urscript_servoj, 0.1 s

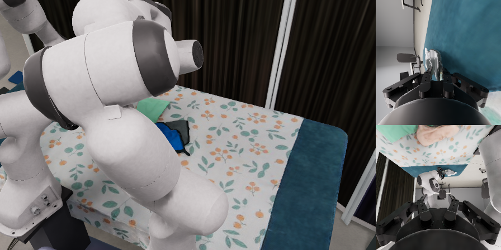R joints -5 -24 38 -151 99 119 13, 326 151 325, -1 91 -42, -100 0 1, 59. L joints 49 29 -25 -138 69 104 -123, 252 551 40, -61 61 -50, 36 -36 -86, 26. Camera -383 -504 938, 65 36 -67, 48 -88 -1
servoj([-0.0832, -0.4240, 0.6609, -2.6274, 1.7334, 2.0752, 0.2261]) # right
rq_move(79) # right
servoj([0.8597, 0.5059, -0.4369, -2.4001, 1.2073, 1.8120, -2.1501]) # left
rq_move(177) # left

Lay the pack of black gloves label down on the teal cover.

rq_move(78) # right
servoj([0.8541, 0.5043, -0.4438, -2.3967, 1.1954, 1.8056, -2.1484]) # left
rq_move(178) # left
